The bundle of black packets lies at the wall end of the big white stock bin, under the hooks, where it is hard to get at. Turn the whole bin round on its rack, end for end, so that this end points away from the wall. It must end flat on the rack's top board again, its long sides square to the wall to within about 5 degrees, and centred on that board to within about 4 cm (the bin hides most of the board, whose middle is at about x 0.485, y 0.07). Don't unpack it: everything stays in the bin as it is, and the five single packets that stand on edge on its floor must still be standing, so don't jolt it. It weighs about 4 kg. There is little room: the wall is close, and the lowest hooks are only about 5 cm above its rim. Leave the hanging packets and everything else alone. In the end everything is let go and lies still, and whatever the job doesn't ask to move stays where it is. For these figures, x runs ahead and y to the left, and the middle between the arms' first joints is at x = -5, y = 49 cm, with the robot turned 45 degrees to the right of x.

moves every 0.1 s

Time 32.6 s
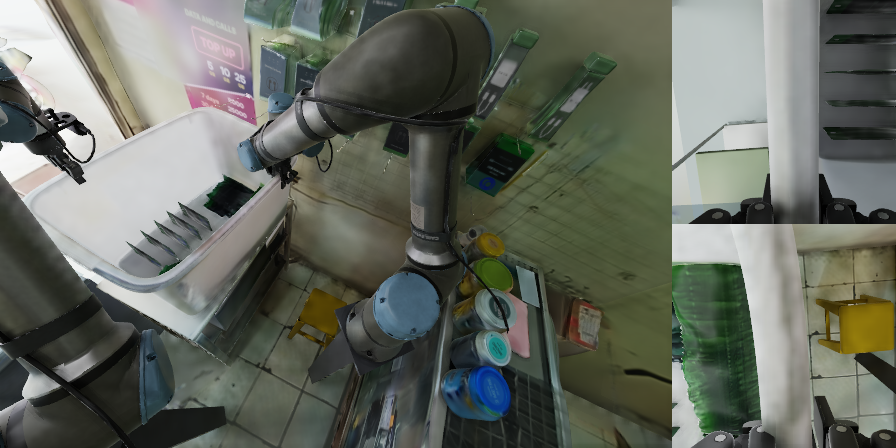C553 R480676415500600499589499454026 L328675392500600500589500454025

R499496503 L498493501
R499498502 L499497500
R499498502 L499497500
R499498502 L499497500
R499499502 L499497500
R499499502 L499497500
R499499502 L499497500
R499499502 L499497500
R499499502 L499497500
R499499502 L499497500
R499499502 L499498500
R499499502 L499498500
R499499501 L498497500
R500498500 L498496500
R500498497 L498496502500501500490
R500499494500502500490 L497497503
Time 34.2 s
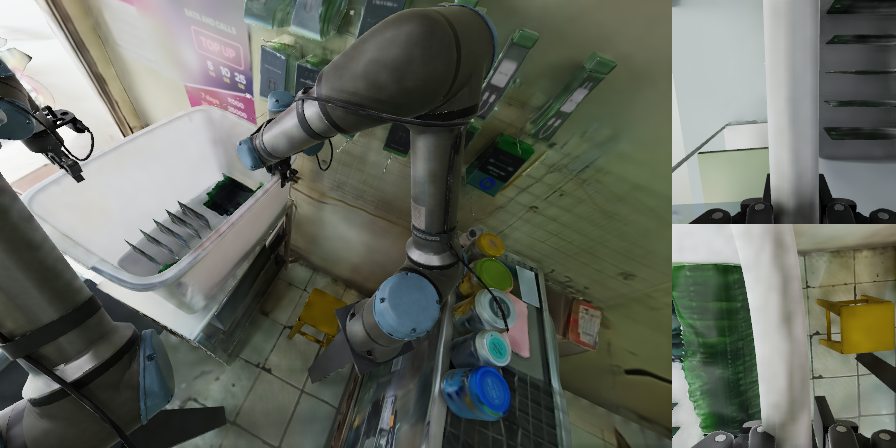C553 R479675415500600500589500454026 L327673393500600500589500454025

R501500489500503500490 L497498505500503500490
R502501486500504500490 L498501506500504500490
R502501483500504500490 L498501507500505500490
R501501483500505500490 L498501507500505500490
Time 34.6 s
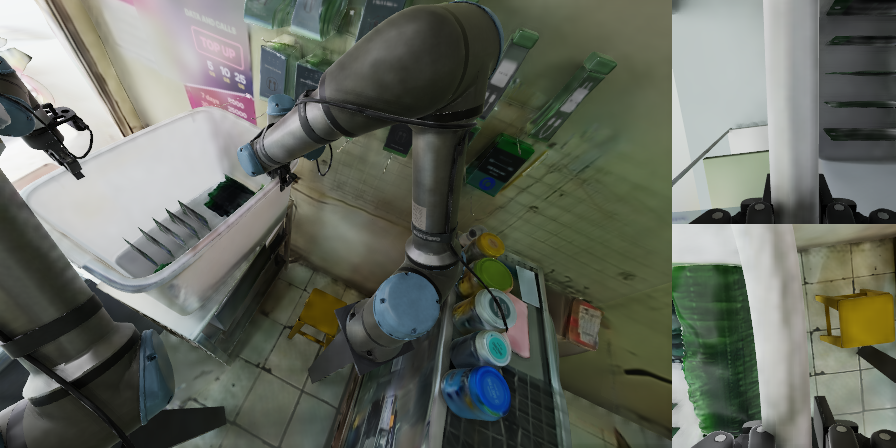C553 R480675410500600500586500449026 L327673395500600500586500449025

R500500483500505500490 L498501506500504500490
R501500483500504500490 L498501506499504500490
R501500483500504500490 L498502507499504500490
R501501484500504500490 L498502507499505500490
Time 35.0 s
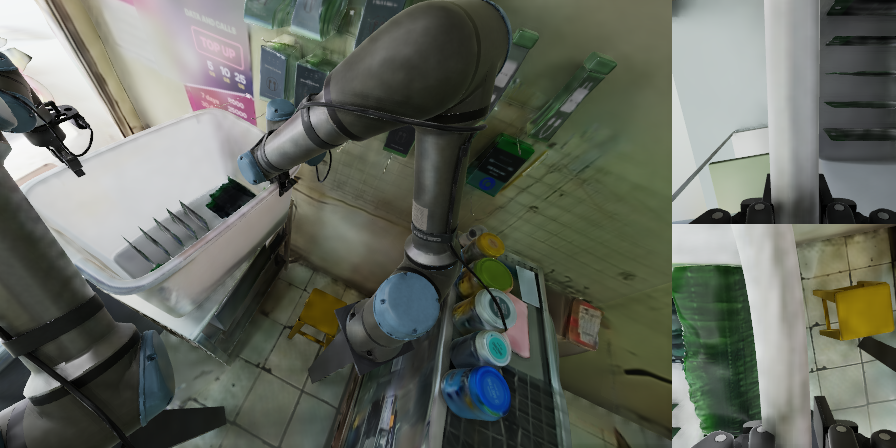C553 R480675404500600500583500445026 L326673398500600500583500445025

R500501484500504499490 L498502506500505500490
R500501483500504499490 L499501506500505500490
R500500483500504499490 L500501507500504500490
R501500483500505500490 L500501507500504500490
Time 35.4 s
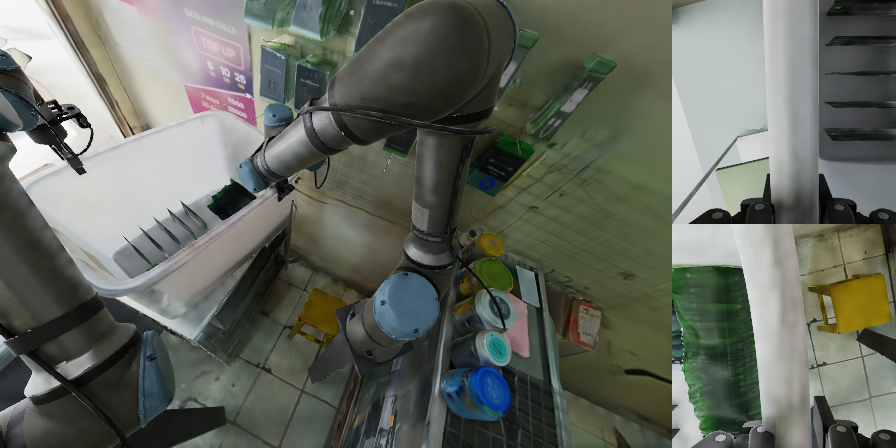C553 R479675398500600500580500440026 L326673401500600500580500440026

R500500483500505500490 L500501507500504500490
R500501483500504500490 L500501507500505500490
R500501483500504500490 L500501507499505500490
R500501483500504500490 L501502507499505500490
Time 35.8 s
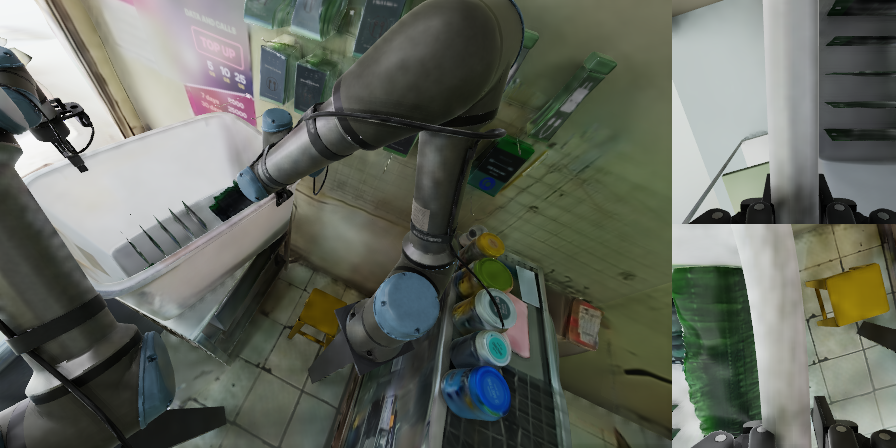C553 R479675392500600500577500436026 L326673403500600500577500436026

R500501483500504500490 L501502507499504500490
R499501483500504500490 L501502506500504500490
R499500483500504500490 L501501507500504500490
R499500483500504500490 L501501507500505499490
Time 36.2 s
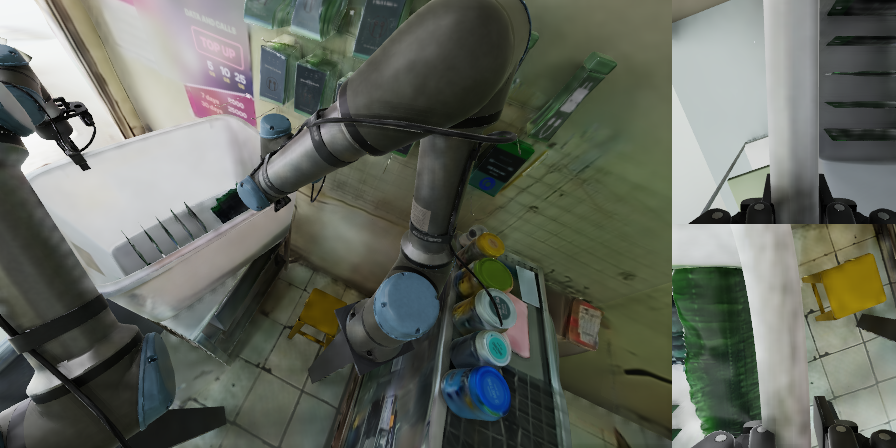C553 R479675386500600500573500431025 L326673406500600500573500432026

R499500484500504500490 L501501508500505499490
R499501483500504500490 L502501506500505500490
R499501483499505499490 L502501507500504500490
R499501483499505500490 L502501507500504500490
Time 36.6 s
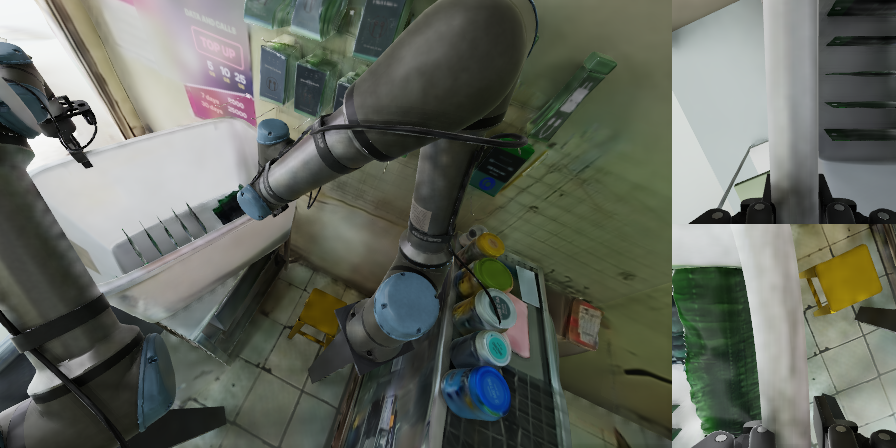C553 R478675380500600500569500427025 L327673409500600500569500428026

R499501483500505500490 L502501508500504500490
R499501483500504500490 L503502507500505500490
R498501483500504499490 L503501507499505500490
R498501483500504500490 L503501506499505500490
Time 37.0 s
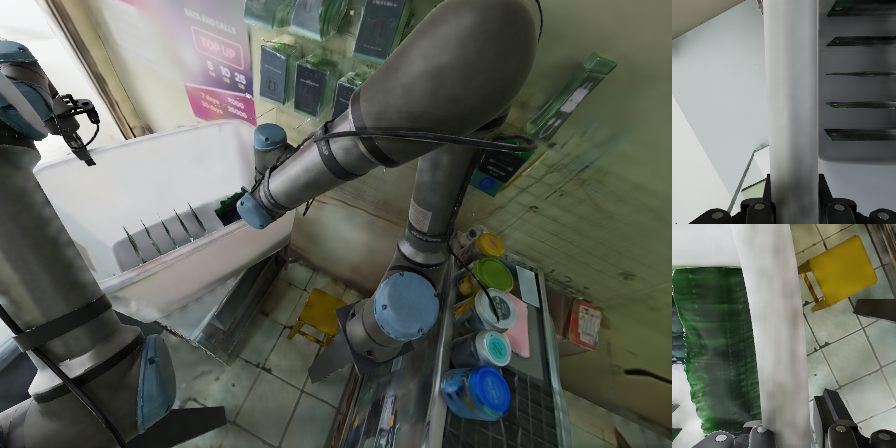C553 R477675375500600500565500424025 L328673411500600500565500424025

R499501482500504500490 L505501506499505500490
R499501483500504500490 L504502507500505500490
R498501483499504500490 L504502507500505500490
R498501484500504500490 L504502507500504500490
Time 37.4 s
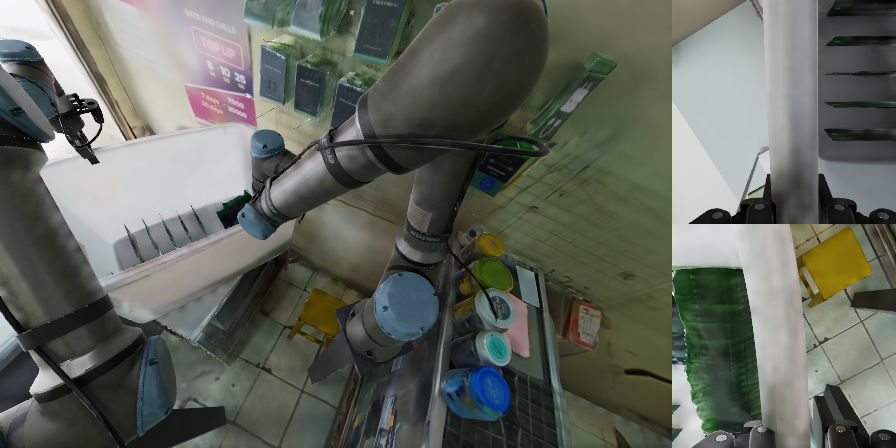C553 R476675369500600500560500420025 L329673414500600500560500420026

R498501483500504500490 L505501507500504500490
R498501483500505499490 L505501507500504500490
R500500500500500500490 L500500500500500500490
R500500500 L500500500500500500490
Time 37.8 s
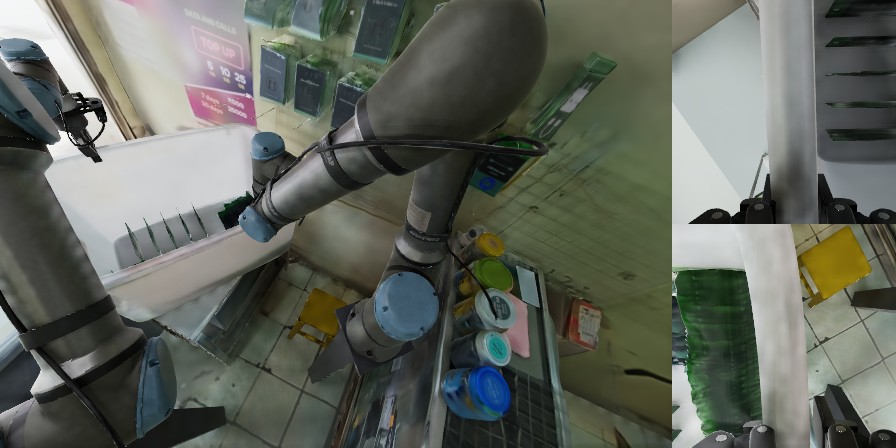C553 R477676368500600501559501420025 L330673416500600500558500419026

R499498499 L496500495
R501500507 L495499493
R500497508 L491499489
R502496513 L490498488
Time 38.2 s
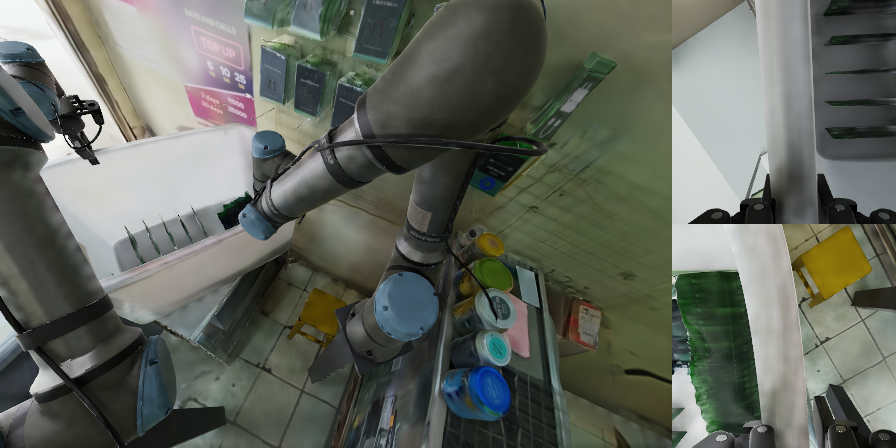C553 R477675371500600501559501419025 L329673413500600500558500418026

R502499514 L489497489
R503501514 L489498488
R506501520 L489498488
R508500524 L489498488
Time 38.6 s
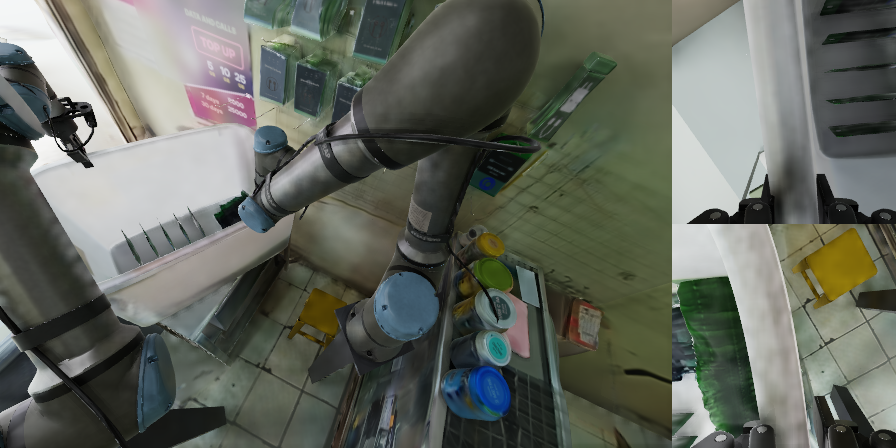C553 R477675373499600501559502419025 L326674410500600500558500418027

R506502516 L488497488
R510499530 L486496484
R509499529 L483496481
R507500521 L482494483
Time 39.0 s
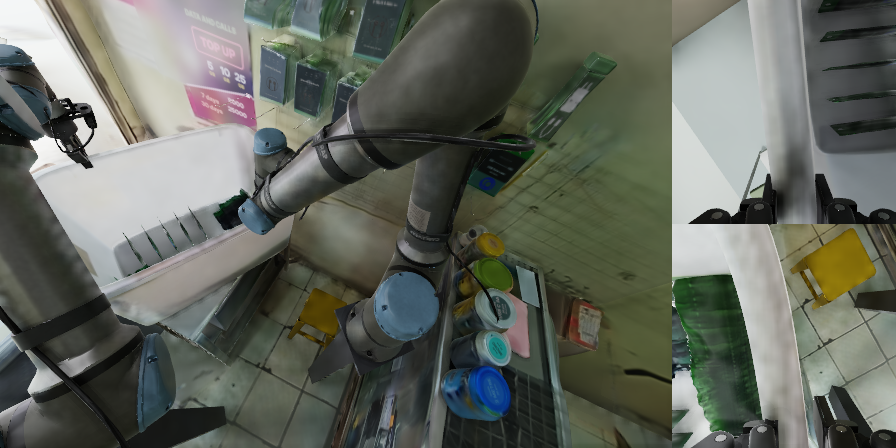C553 R477676374499600501559501419026 L326674409500600500558500419026

R508496533 L480494476500500500474
R507497528500501499540 L482493479500500501540
R500500500500500500540 L500500500500500500540
R500500500500500500540 L500500500500500500540
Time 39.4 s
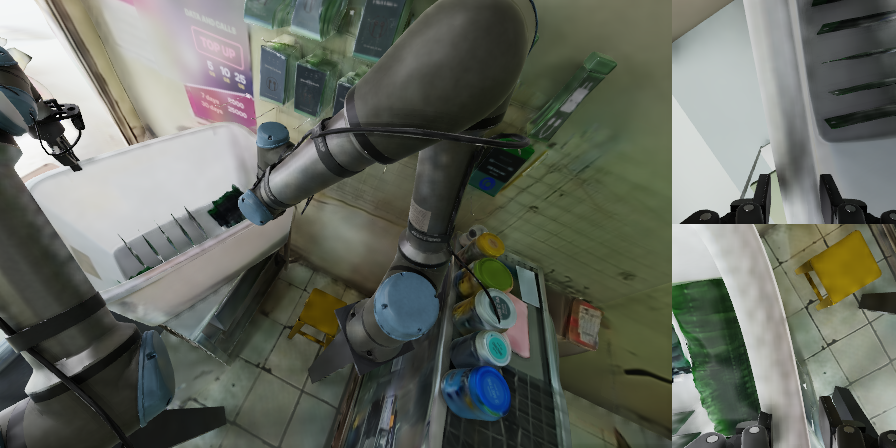C553 R478675380499600501559502419039 L322673405499600501558501419042

R503499507499500499540 L508505503499500499540
R502500501499500499540 L506505502499500499539
R498500500500500500530 L504506497499500499526
R499501500500500500518 L503506497499500499513
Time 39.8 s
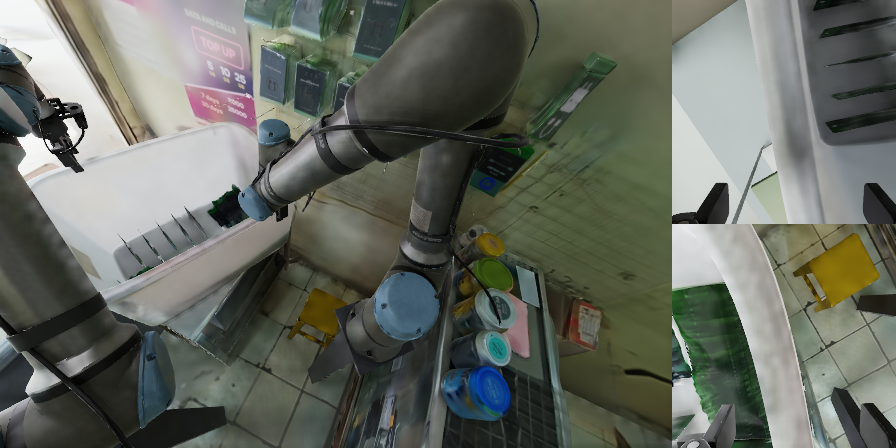C553 R478675381499600501559501419085 L323673406499600501558502419087

R499501500500500500505 L503506497
L503505498
L502504498
L502503498
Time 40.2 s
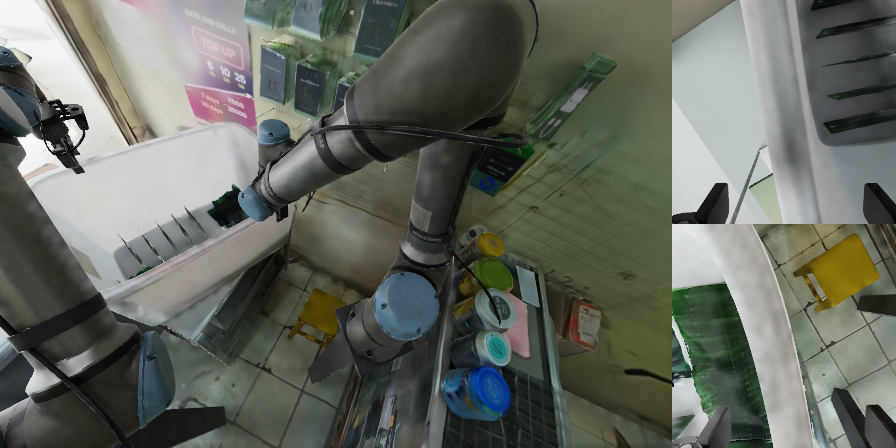C553 R478675381499600501559501419087 L323673405499600501558501419087

L502502499
L501502499
hold
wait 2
R501502501500498500500 L498502498500499500500
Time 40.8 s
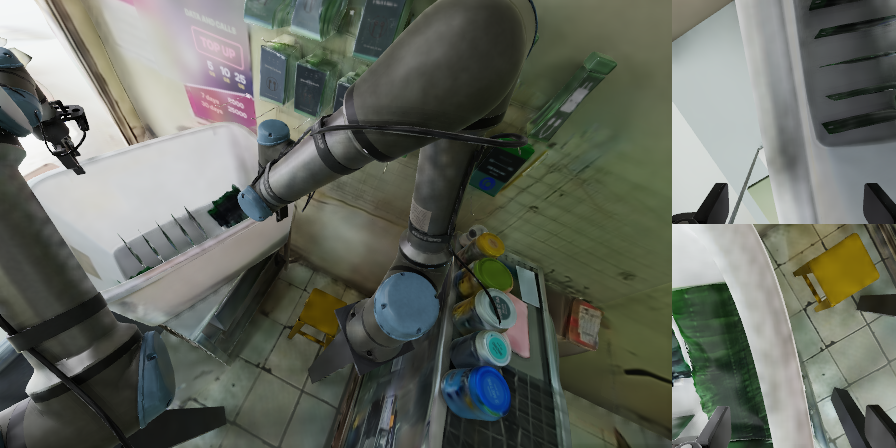C553 R478675381499600500559501419087 L323674405500600500558500419087

R502505502500497500500 L496504496500497499500
R504506503500496500500 L494506494500496499500
R504506504500497500500 L494506494500496500500
R505505503500497500500 L495505495500497500500
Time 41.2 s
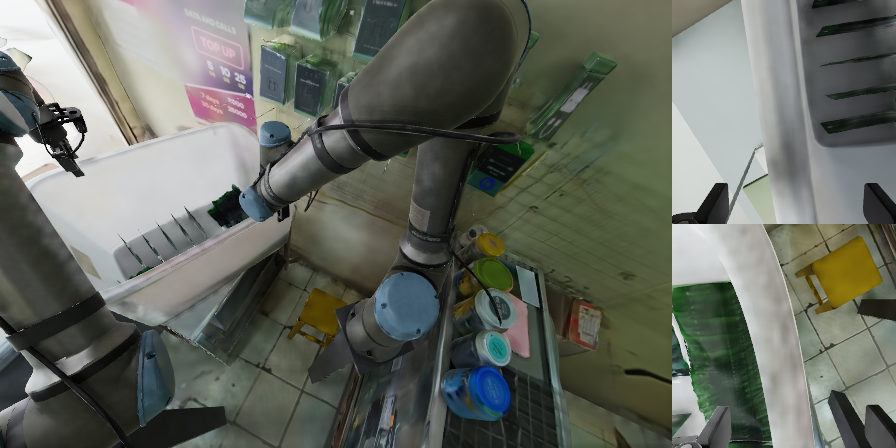C553 R479677382499600501563501422087 L322676404500600500561500421087

R504505502 L495504496500497500500
R504504502500497500500 L495503496500497500500
R505505501 L496503496500497500500
R505505501499497500500 L496503496500497500500
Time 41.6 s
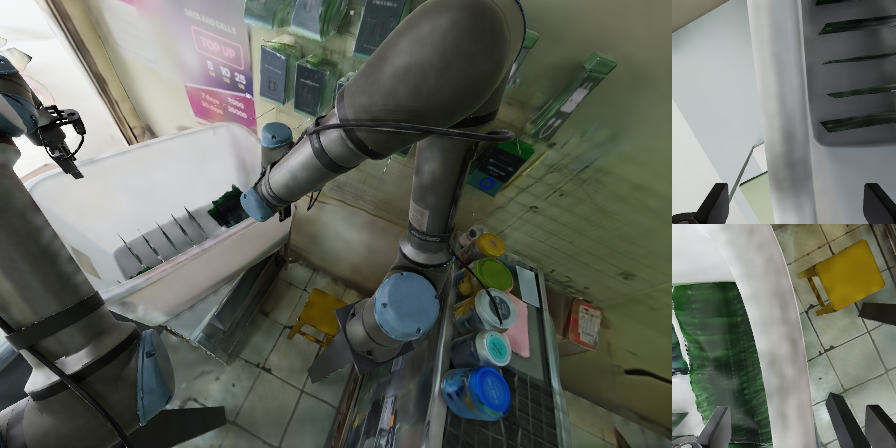C553 R479678383499600501565501424087 L321677402501600500564500423087

R505505501 L495503496
R505504501500498499500 L496503497500498500500
R503503501 L497503497
R503503501 L497502497500498500500
